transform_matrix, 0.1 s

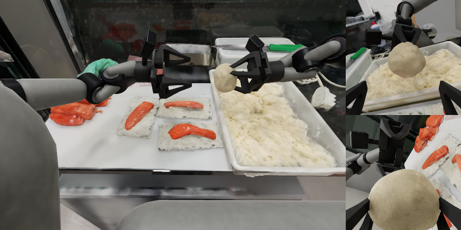R 464 -85 177, -1 99 -14, 47 -12 -88, 68. L 465 26 195, -1 -100 1, -96 1 -27, 87. Base. Camera 66 60 444, 69 1 -72, 0 -100 0
right matrix: 0.884 0.467 -0.011 0.464 0.074 -0.117 0.990 -0.085 0.462 -0.876 -0.139 0.177; gripper: 0.068
left matrix: -0.266 -0.964 -0.012 0.465 0.010 0.009 -1.000 0.026 0.964 -0.266 0.008 0.195; gripper: 0.087
base: 0.000 0.000 0.000

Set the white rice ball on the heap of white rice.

right matrix: 0.870 0.492 -0.022 0.465 0.172 -0.260 0.950 -0.101 0.462 -0.831 -0.311 0.176; gripper: 0.065
left matrix: -0.266 -0.964 -0.012 0.465 0.010 0.009 -1.000 0.059 0.964 -0.266 0.008 0.195; gripper: 0.088
base: 0.000 0.000 0.001
